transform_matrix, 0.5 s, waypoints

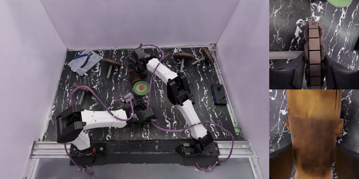R 447 40 32, 25 35 -90, 31 -91 -27, 66. L 191 -9 98, 76 -8 -65, 37 -76 53, 31. Camera -175 19 951, 51 3 -86, 0 -100 -3
right matrix: 0.916 0.310 0.255 0.447 0.211 -0.912 0.351 0.040 0.341 -0.268 -0.901 0.032; gripper: 0.066
left matrix: 0.537 0.374 0.756 0.191 0.641 -0.764 -0.077 -0.009 0.549 0.526 -0.650 0.098; gripper: 0.031

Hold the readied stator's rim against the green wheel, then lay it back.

right matrix: 0.919 0.308 0.247 0.447 0.211 -0.912 0.351 0.040 0.333 -0.271 -0.903 0.028; gripper: 0.024
left matrix: 0.532 0.411 0.740 0.198 0.631 -0.775 -0.023 -0.002 0.565 0.479 -0.672 0.100; gripper: 0.076
